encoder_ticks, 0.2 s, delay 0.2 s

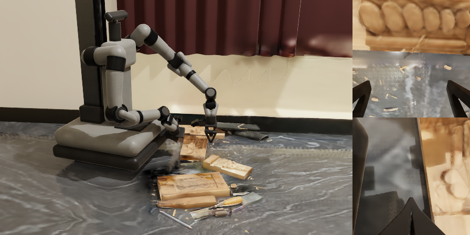R joints -5 19 -64 -101 -26 39 -43, 257 155 67, -9 55 -83, 99 14 -1, 0. L joints -39 36 -57 -63 -74 -44 -36, 429 257 69, 4 1 -100, -27 96 0, 89. Camera 952 -1632 905, -34 88 -34, 93 36 0
1986,2264,1317,902,1753,2497,1557,0,1609,2459,1400,1336,1203,1549,1636,89

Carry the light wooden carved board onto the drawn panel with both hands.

1997,2246,1314,926,1742,2485,1567,0,1613,2442,1409,1367,1157,1525,1672,89
